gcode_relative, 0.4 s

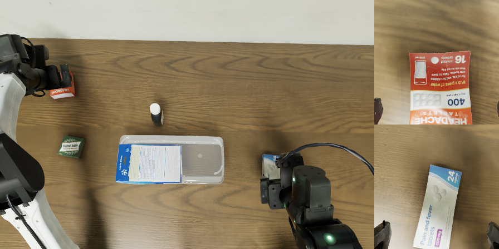R 253 -240 106, 55 -4 -83, 11 -99 12, 81. L 550 444 73, 47 11 -88, 22 -98 0, 94. Camera 160 4 765, 34 1 -94, 3 -100 0

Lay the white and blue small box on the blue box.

T1 G91 G1 X3.7 Y-2.7 Z-12.9 A2.2 B1.9 C-4.4 S79.8
T2 G91 G1 X0.0 Y0.0 Z0.0 A0.0 B0.0 C0.0 S95.0
